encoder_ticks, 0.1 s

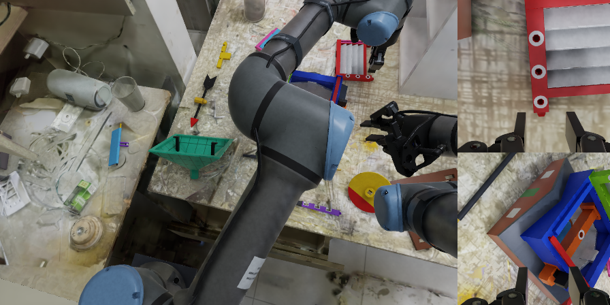R joints -75 -103 -142 7 115 -115, 468 -158 222, 36 53 -77, 56 53 63, 33. L joints -110 -164 -29 -76 87 -111, 788 -191 74, 0 -5 -100, 100 0 0, 32. Camera 91 7 885, 36 21 -91, 23 -96 -13
1190,879,436,2122,3356,741,33,793,180,1723,1178,3041,782,32

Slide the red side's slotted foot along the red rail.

1190,879,436,2122,3356,741,32,791,178,1727,1177,3041,768,32
